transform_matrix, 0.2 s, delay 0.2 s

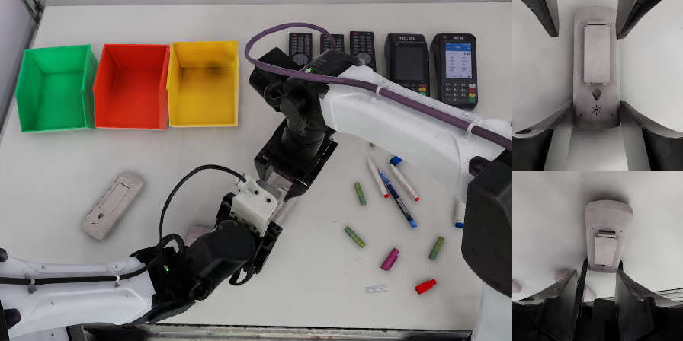R 264 -4 75, 0 13 -99, -54 -84 -11, 42. L 203 32 21, 68 -47 -56, -57 -82 -1, 49. Camera 1 3 703, 42 4 -91, 2 -100 -4
right matrix: 0.843 -0.538 0.000 0.264 -0.534 -0.836 0.129 -0.004 -0.070 -0.109 -0.992 0.075; gripper: 0.042
left matrix: 0.457 -0.572 0.681 0.203 -0.329 -0.820 -0.469 0.032 0.826 -0.009 -0.563 0.021; gripper: 0.049

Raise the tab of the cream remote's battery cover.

right matrix: 0.820 -0.571 0.042 0.263 -0.572 -0.819 0.037 -0.010 0.014 -0.054 -0.998 0.060
left gripper: 0.030
